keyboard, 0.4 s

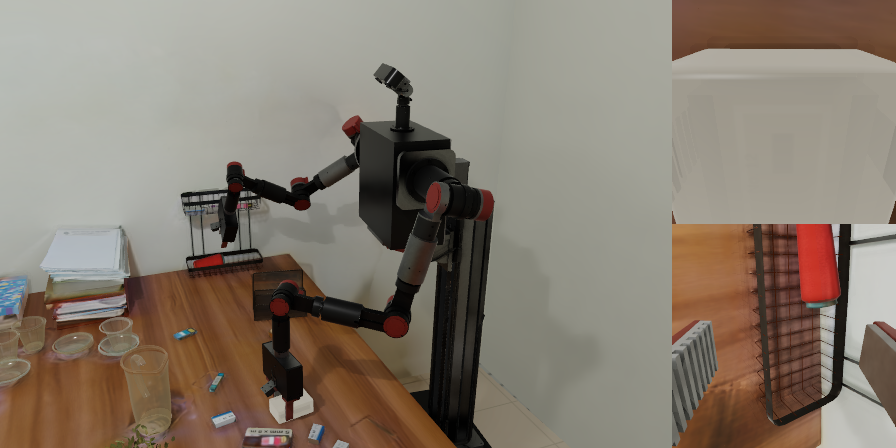R -417 799 2034, -28 83 48, -24 -55 80, 55. L -135 957 1257, -1 100 1, -51 -1 86, 61. Base. Head -6 51. Camera 978, 0 34 94, 100 0 0

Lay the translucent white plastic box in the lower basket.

R> d58 r51 s87 k15 e1 j4 z10 L> d3 r37 s1 x41
